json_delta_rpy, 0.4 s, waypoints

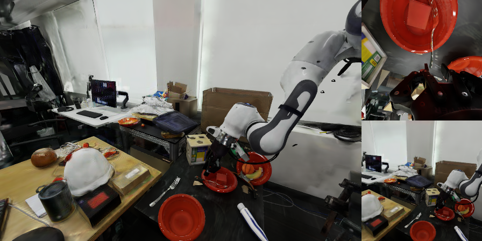R 612 108 123, 25 27 -93, -74 68 0, 36. Camera 323 524 565, 70 -62 -36, -66 -75 1

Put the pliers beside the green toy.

{"arm": {"position": {"x": 9.1, "y": 11.4, "z": -51.4}, "rotation": {"roll": 0.0, "pitch": -0.3, "yaw": 2.2}, "grip": 0.42}}
